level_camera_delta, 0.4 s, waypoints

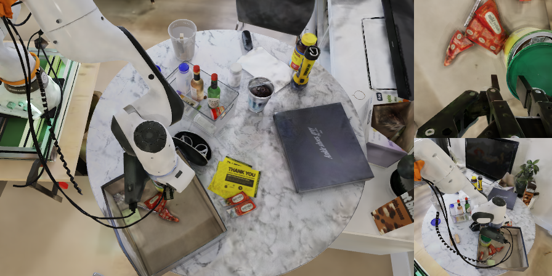R -119 877 276, 0 100 0, -15 0 99, 28. Camera 974, 0 89 45, 100 0 0

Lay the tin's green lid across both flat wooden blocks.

R497523503500500500501
